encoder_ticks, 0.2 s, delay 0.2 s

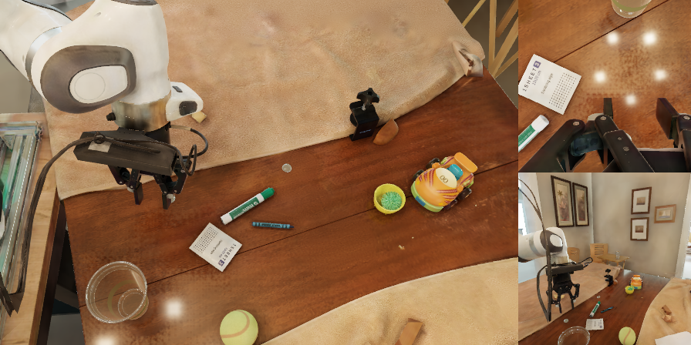R joints 12 -2 -2 -153 -33 136 -39, 370 -3 104, -9 -40 -91, -97 23 0, 46. Camera 534 -313 785, 3 46 -89, 100 -6 0
2184,2027,2024,309,1676,3600,1606,46

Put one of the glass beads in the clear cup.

2171,2041,1981,251,1905,3813,1386,46
